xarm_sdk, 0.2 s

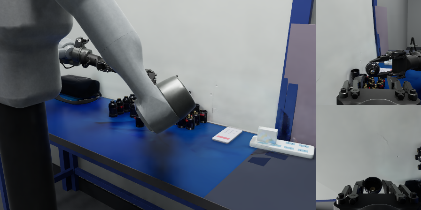R 547 -7 207, 65 74 17, 2 20 -98, 40. L 520 67 223, 30 -92 -23, -95 -29 -9, 52. Camera -461 -743 475, 79 52 -31, 55 -83 0
right.set_servo_cartesian([547.3, -7.1, 207.1, -80.3, 6.8, -40.2])
right.set_gripper_position(382)
left.set_servo_cartesian([520.0, 67.1, 222.7, -159.6, -75.7, -92.8])
left.set_gripper_position(497)

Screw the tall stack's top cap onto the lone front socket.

right.set_servo_cartesian([546.5, -2.5, 206.9, -78.8, 8.4, -40.0])
right.set_gripper_position(264)
left.set_servo_cartesian([532.0, 47.2, 216.6, -160.4, -76.5, -91.8])
left.set_gripper_position(492)
